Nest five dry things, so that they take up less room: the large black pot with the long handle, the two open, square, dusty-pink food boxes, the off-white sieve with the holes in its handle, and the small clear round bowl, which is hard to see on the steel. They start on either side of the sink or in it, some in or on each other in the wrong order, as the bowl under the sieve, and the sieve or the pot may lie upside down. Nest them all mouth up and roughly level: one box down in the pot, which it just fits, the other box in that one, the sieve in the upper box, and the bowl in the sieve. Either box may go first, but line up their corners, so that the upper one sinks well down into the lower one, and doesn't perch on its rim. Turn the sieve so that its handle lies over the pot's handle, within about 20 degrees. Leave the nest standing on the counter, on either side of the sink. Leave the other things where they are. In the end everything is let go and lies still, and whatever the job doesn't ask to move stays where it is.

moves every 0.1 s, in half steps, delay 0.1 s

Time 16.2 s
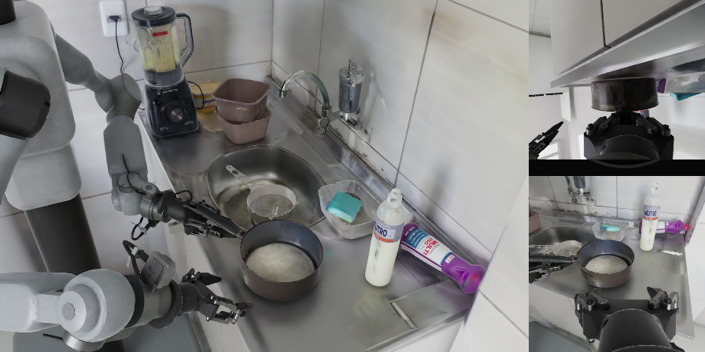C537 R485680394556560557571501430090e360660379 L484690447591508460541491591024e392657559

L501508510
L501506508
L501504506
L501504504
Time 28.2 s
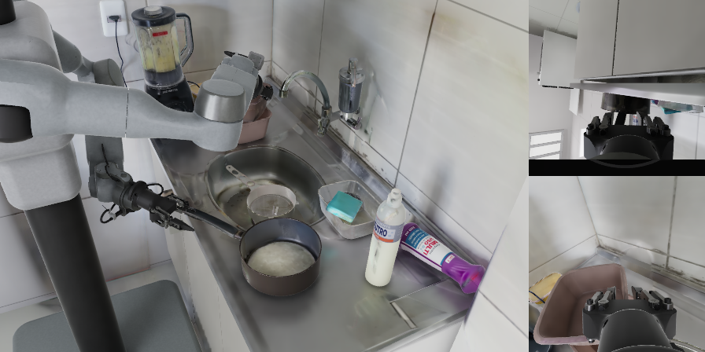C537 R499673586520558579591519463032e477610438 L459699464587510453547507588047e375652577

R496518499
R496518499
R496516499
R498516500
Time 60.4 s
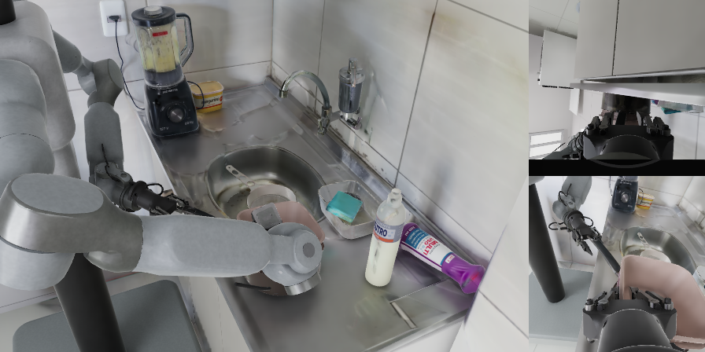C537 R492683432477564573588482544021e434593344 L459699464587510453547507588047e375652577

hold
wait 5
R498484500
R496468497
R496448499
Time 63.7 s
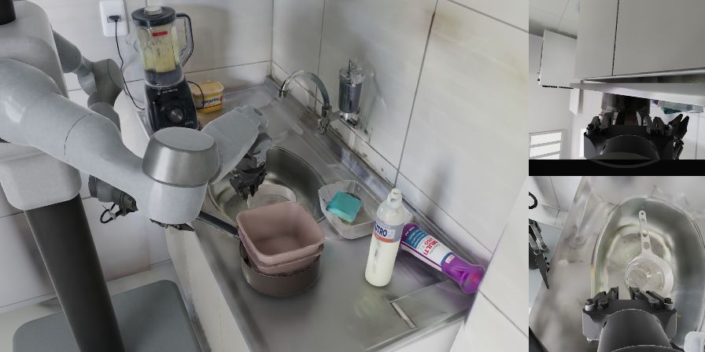C537 R490699489499592538578477558024e468598376 L459699464587510453547507588047e375652577

R499532524492498497500
R507536523491500495500
R501538524491498495500e523500554
R500522518e516492534
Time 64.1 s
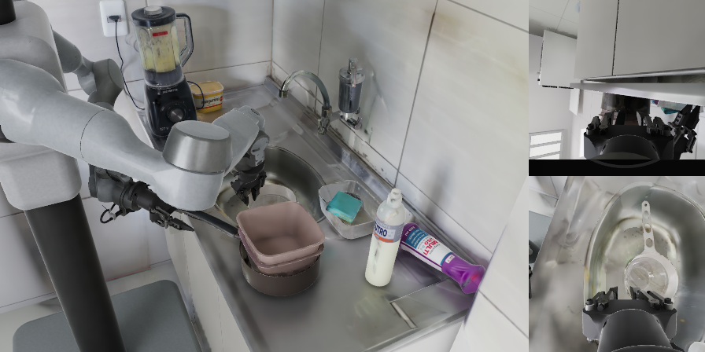C537 R490706494501595532577478560026e473601386 L459699464587510453547507588047e375652577

R502516512496500497500
R508516513497502496500
R504518513496500497500
R501516510496498499500
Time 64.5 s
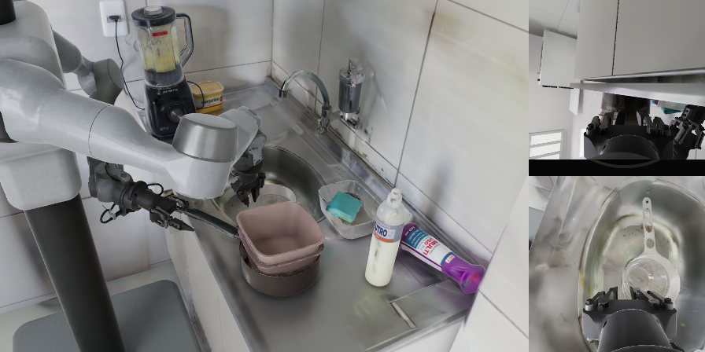C537 R491710497504595530577478560026e475600392 L459699464587510453547507588047e375652577

R503514506496500497500e509490525
R501512506e509488523
R505508505496500497500
R507506507
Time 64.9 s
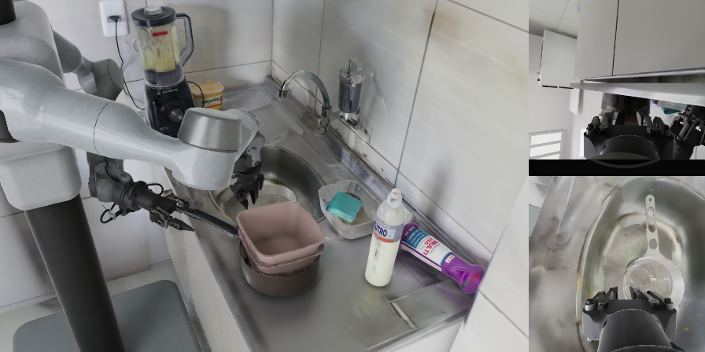C537 R490713498504596528576479561026e477600396 L459699464587510453547507588047e375652577

R505508509496500497500
R503508504
R502504502
R504502501e503492506
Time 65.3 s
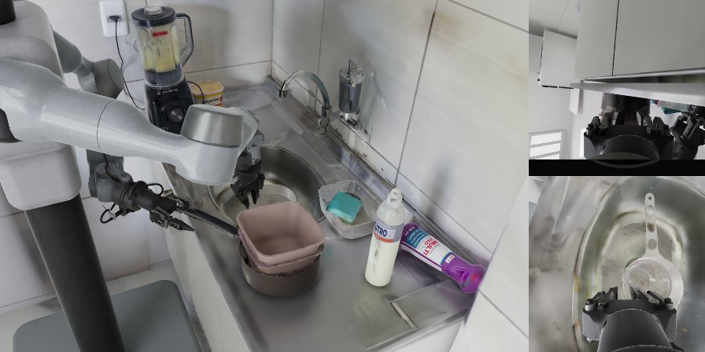C537 R491714499505596526576479561026e477600398 L459699464587510453547507588047e375652577

R504502501e503490506
R504500501
R504500501
hold
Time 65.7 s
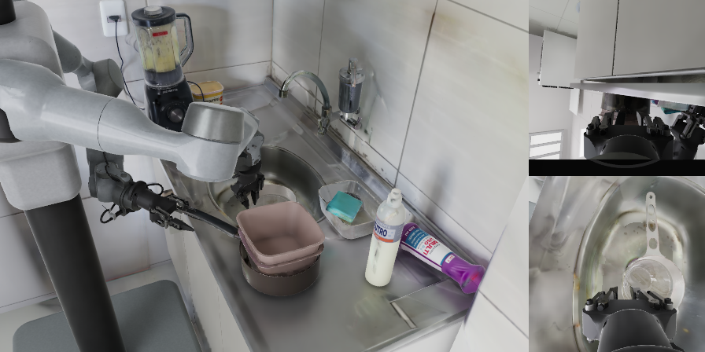C537 R491714499505596526576479561026e478599399 L459699464587510453547507588047e375652577

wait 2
R502512502502500500500
R504524503504500499500
R502532500
R500532500
R502526502500500498500
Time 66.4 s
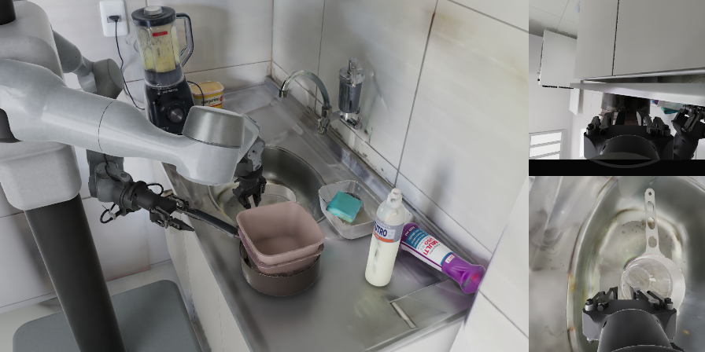C537 R492718500506596528576477561026e478601399 L459699464587510453547507588047e375652577

R500518502e504494513
R496518499e504490513
R502512500
R502510502
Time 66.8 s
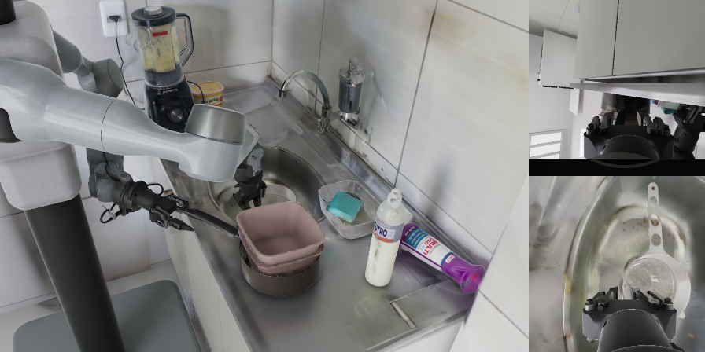C537 R492722501507596528576476561026e478601402 L459699464587510453547507588047e375652577

R500512502
R498514502
R498514500
R498512500e504490513
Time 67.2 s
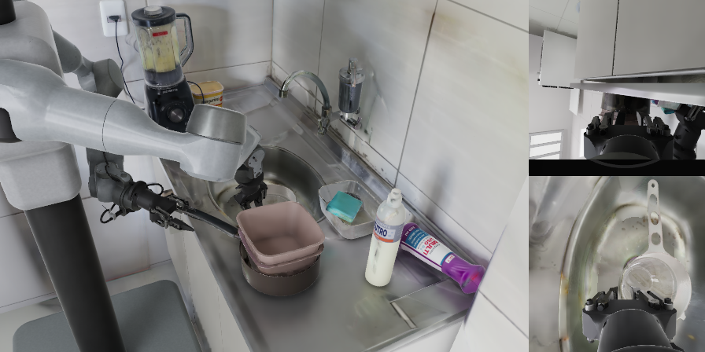C537 R493723501507596528576476561026e478602403 L459699464587510453547507588047e375652577

R498508500500500502474e503488510
R500500500500498500474
R502498500500500500485
hold
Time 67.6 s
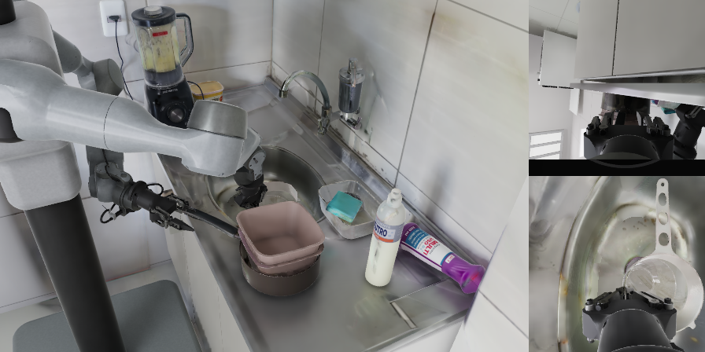C537 R493725501507596529576477561005e479601404 L459699464587510453547507588047e375652577

hold
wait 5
R497486496
R495472491
R493454489
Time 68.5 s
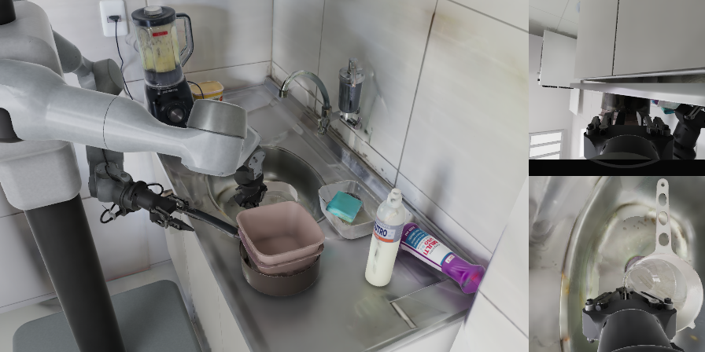C537 R493723500507596528576477561005e479600403 L459699464587510453547507588047e375652577

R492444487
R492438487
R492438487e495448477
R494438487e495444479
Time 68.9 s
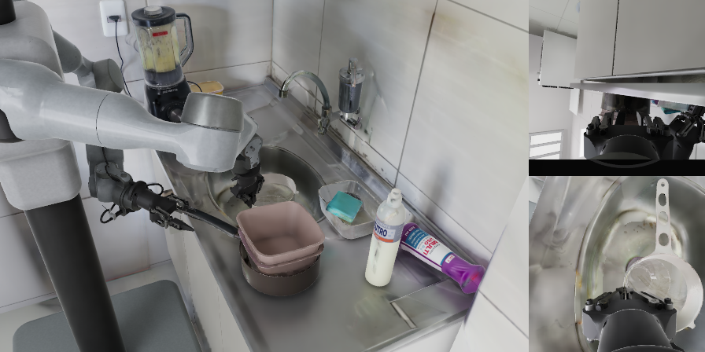C537 R490713497506596528576478561005e478593398 L459699464587510453547507588047e375652577

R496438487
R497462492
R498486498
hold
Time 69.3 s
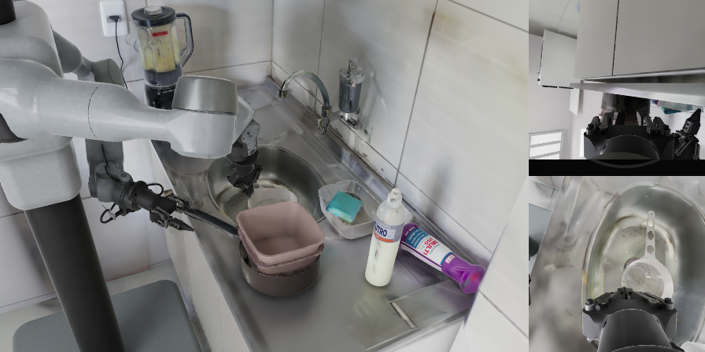C537 R490703496507596528576477561000e477586395 L459699464587510453547507588047e375652577

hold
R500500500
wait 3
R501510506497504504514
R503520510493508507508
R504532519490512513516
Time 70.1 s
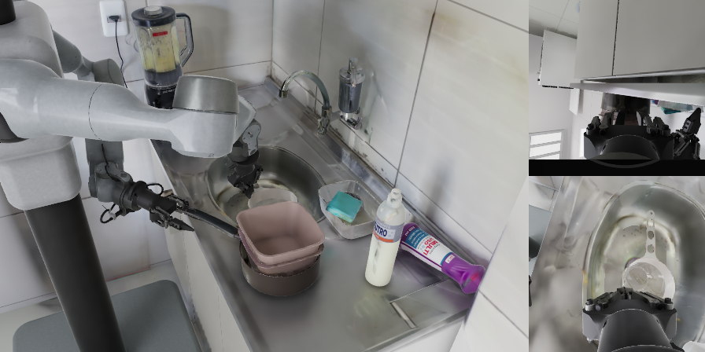C537 R490704496505596527578479559005e477586397 L459699464587510453547507588047e375652577

R503540525488514517511
R505546523488512513516e516502577
R505546523490510511511e512500576
R507542511493504505507
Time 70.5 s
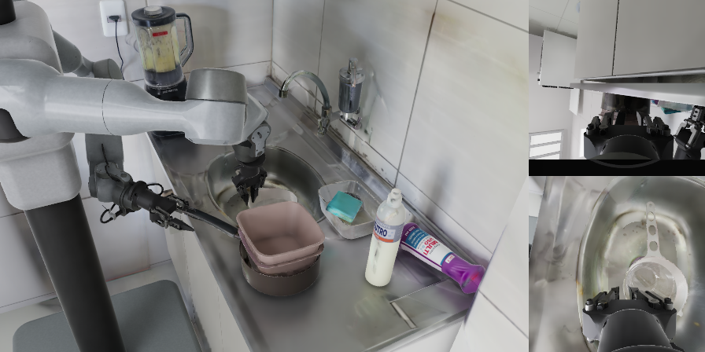C537 R490712499497598519585493552023e480589408 L459699464587510453547507588047e375652577

R507536507
R500534500
R502520500e501492524
R502516500e502486527
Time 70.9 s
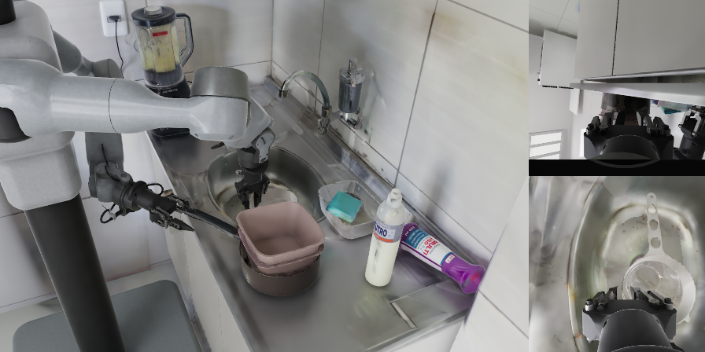C537 R490719500495598518586495551027e481591414 L459699464587510453547507588047e375652577

R506514499
R506514501
R502514500
R500514500e501492520
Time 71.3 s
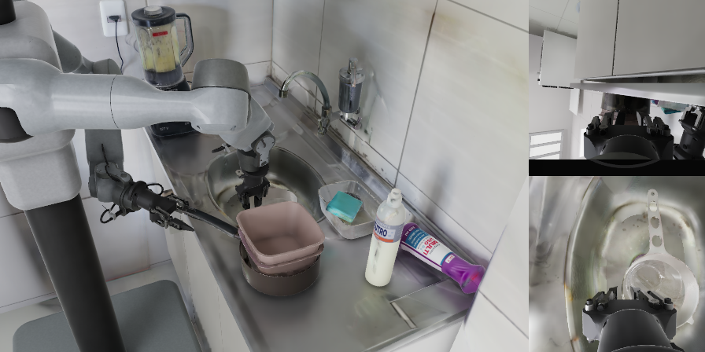C537 R491721500496598518586495551027e481589417 L459699464587510453547507588047e375652577

R502514500e501490524
R506510501
R506508503
R502506502498500500473
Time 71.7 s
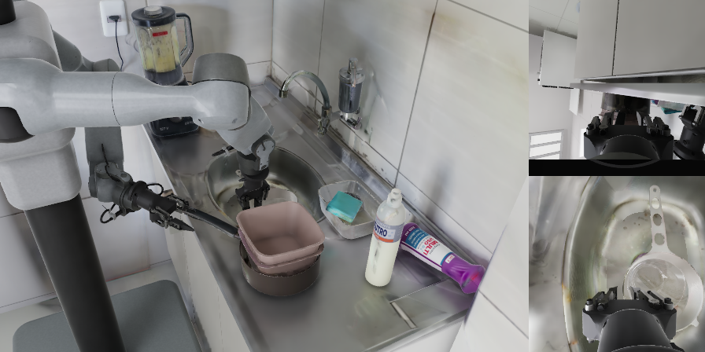C537 R491723500495598517586495552027e481588420 L459699464587510453547507588047e375652577

R500504500498502500473e501496510
R500502500500500500484
hold
hold
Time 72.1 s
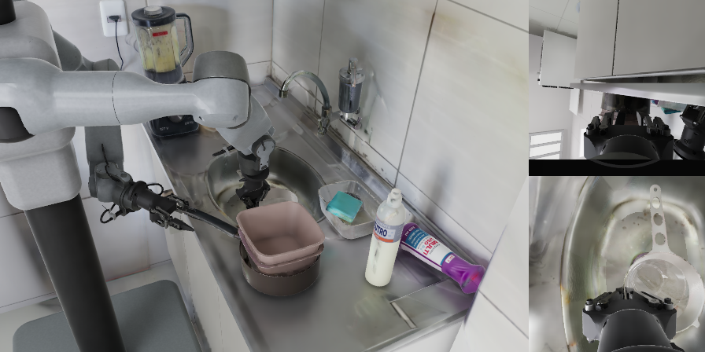C537 R491724500496598517586495551005e481588421 L459699464587510453547507588047e375652577

hold
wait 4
R498490498
R495478493
R493464491
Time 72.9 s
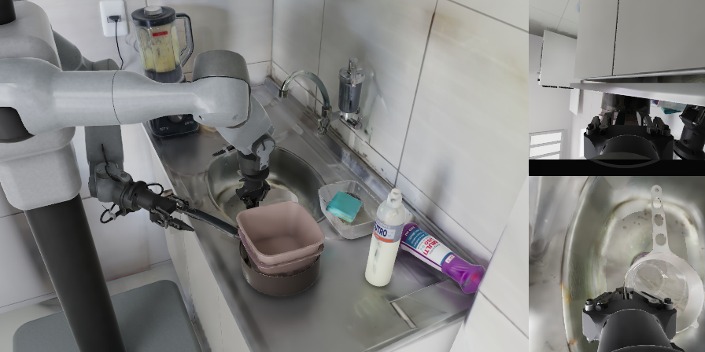C537 R491724500496598517586495552005e481588421 L459699464587510453547507588047e375652577

R493454491
R493450491e495448491
R493450491e493442495
R497448490
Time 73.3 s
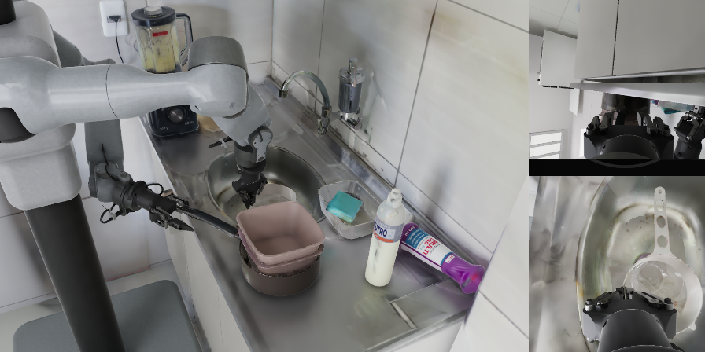C537 R489715497495598517586496551005e480580417 L459699464587510453547507588047e375652577

R495448491
R493450489
R493450489e487450490
R497468496e490462501
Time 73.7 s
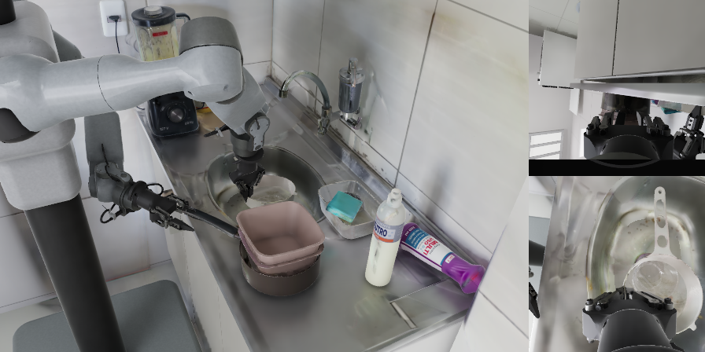C537 R488707495495599517586495552005e479573414 L459699464587510453547507588047e375652577

R504486501
hold
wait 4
R503484492502498500496
R506470483502494500496
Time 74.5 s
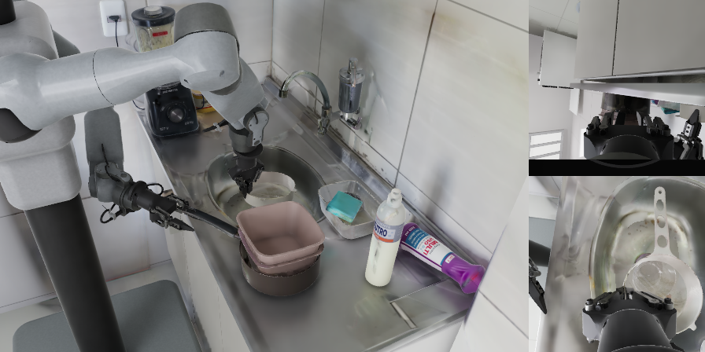C537 R487702495495598517585495552005e477567413 L459699464587510453547507588047e375652577

R512452467502490500496
R515442462502488500496e477450461
R519436460504488501496e474450454
R520436458504488499496
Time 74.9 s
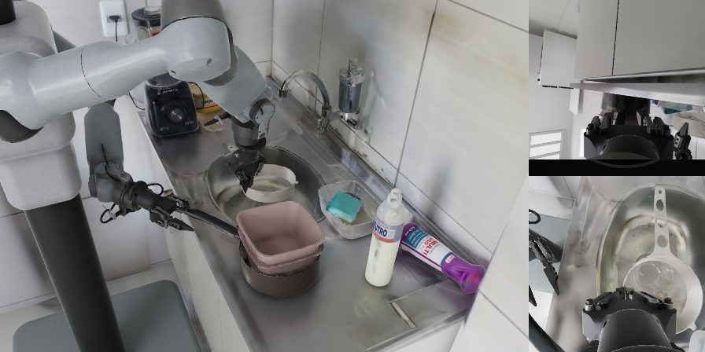C537 R488693489493598519581495559005e474560407 L459699464587510453547507588047e375652577

R520438456504490499496
R516438458504490501496
R518442458504488501496
R518446456504488501496
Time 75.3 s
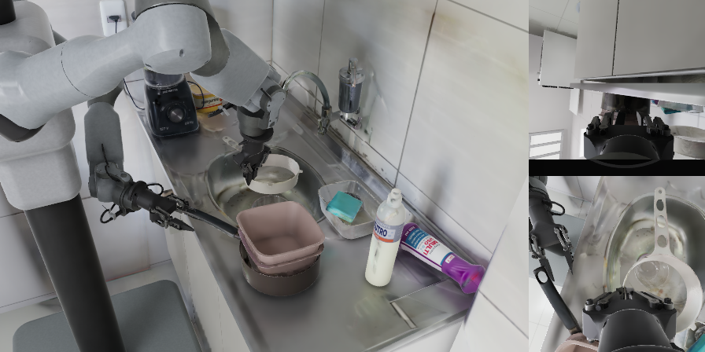C537 R490682482491597520575494565005e469554398 L459699464587510453547507588047e375652577

R517452452504490501496
R517456450504490501496
R515464446504488501496
R516470444504488501496
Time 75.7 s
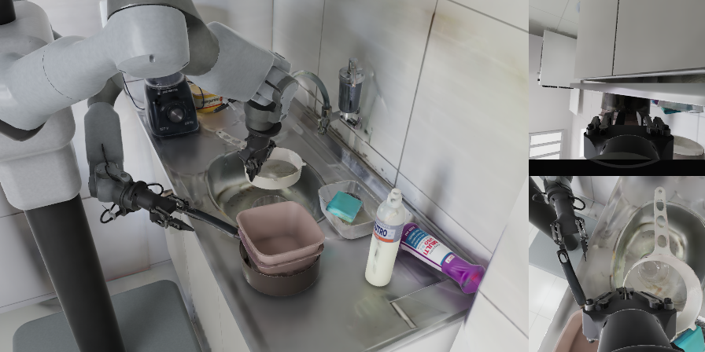C537 R493672473487597522568493573005e464551388 L459699464587510453547507588047e375652577

R516474440504490503496
R518478440504490503496
R519486436504490501496
R517492434504490501496
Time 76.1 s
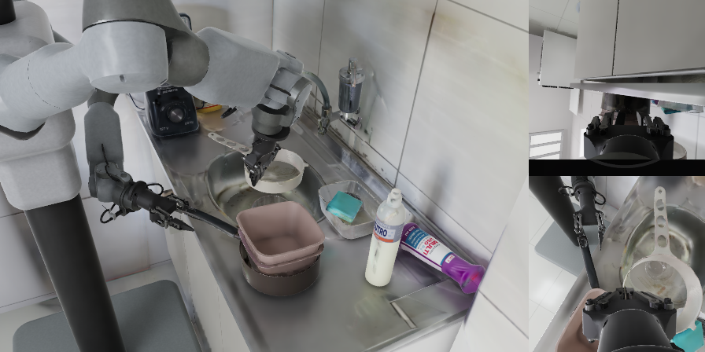C537 R495667461483596523559492580005e458552377 L459699464587510453547507588047e375652577

R516498429504490503496
R516500427504490503496
R514504425504490503496
R514506425504490503496
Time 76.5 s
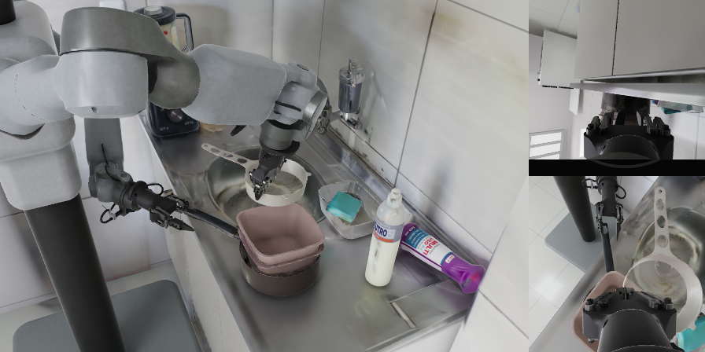C537 R497666447479595523550490586005e454556369 L459699464587510453547507588047e375652577

R513506431504492503496
R512506441504494503496
R510504453502494502496
R508504471
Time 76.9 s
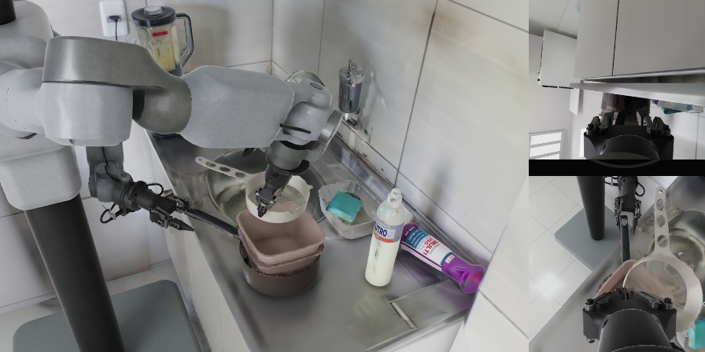C537 R498667436476594524544489589005e451560363 L459699464587510453547507588047e375652577

R507502477500498500496
R505502474502496500496
R506504473
R505504476500500502496
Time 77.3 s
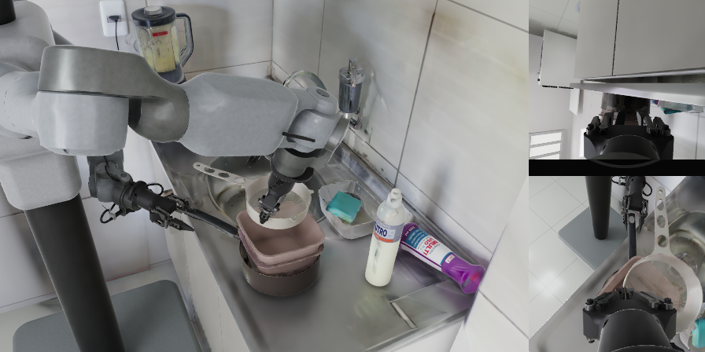C537 R499667430474594524540488591005e450562361 L459699464587510453547507588047e375652577

R505502480500498502496
R504502484
R502504486
R502504484500498500496
